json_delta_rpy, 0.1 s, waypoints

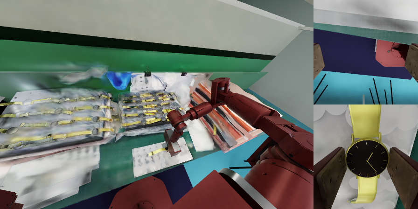R 328 -284 41, -1 0 -100, 99 -16 -1, 38. L 364 415 114, -19 -2 -98, 1 -100 2, 74. Base. Head -28 50. Camera 220 -36 683, 57 -41 -72, -44 -88 15

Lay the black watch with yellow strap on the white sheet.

{"right": {"position": {"x": 3.8, "y": -0.7, "z": -8.5}, "rotation": {"roll": 0.0, "pitch": -0.7, "yaw": -0.1}, "grip": 0.36}, "left": {"position": {"x": -0.5, "y": 0.0, "z": -0.2}}, "base": {"forward": -0.4, "left": -0.2, "turn_left": -0.1}, "head": {"pan": 0.3, "tilt": -0.1}}
